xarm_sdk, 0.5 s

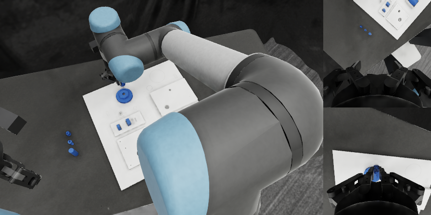R 632 3 64, 1 0 -100, 31 -95 0, 14. L 323 247 299, -2 0 -100, -66 -75 1, 85. Camera 161 -8 774, 41 -13 -90, -28 -96 0
right.set_servo_cartesian([632.2, 3.4, 64.4, 179.9, -0.8, 18.1])
right.set_gripper_position(140)
left.set_servo_cartesian([322.9, 247.2, 298.8, 179.3, 1.2, -41.2])
left.set_gripper_position(847)

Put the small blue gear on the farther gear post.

right.set_servo_cartesian([631.9, 3.3, 56.6, 179.9, -0.7, 18.1])
right.set_gripper_position(1)
left.set_servo_cartesian([322.7, 247.1, 298.9, 179.3, 1.2, -41.2])
left.set_gripper_position(846)
